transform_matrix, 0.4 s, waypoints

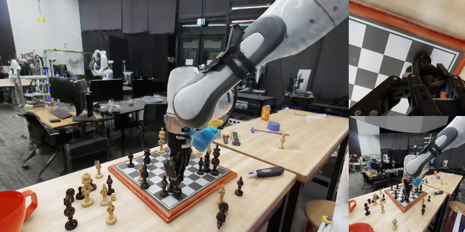R 413 103 79, 0 0 -100, -31 95 0, 27. Camera 38 477 419, 71 -66 -25, -67 -74 4
matrix: -0.950 -0.311 -0.005 0.413 -0.311 0.950 -0.001 0.103 0.005 0.000 -1.000 0.079; gripper: 0.027

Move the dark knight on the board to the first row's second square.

matrix: -0.941 -0.339 -0.005 0.411 -0.339 0.941 -0.001 0.098 0.005 0.000 -1.000 0.071; gripper: 0.000
